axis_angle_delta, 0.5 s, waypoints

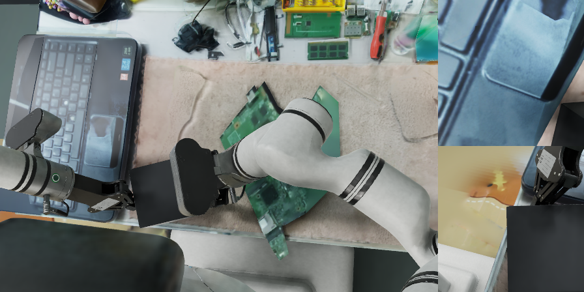R 176 23 40, -17 54 -83, 95 30 0, 43. L 132 149 28, -17 -49 -86, 41 -83 38, 0. Camera 154 -196 861, 10 23 -97, 8 -97 -22

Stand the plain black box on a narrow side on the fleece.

right position: 0.3 -1.0 -0.2; rotation: 1.00 0.02 0.08 0.6; gripper: 4.2
left position: 0.9 -2.9 5.2; rotation: 0.88 0.34 -0.33 3.6; gripper: 0.1
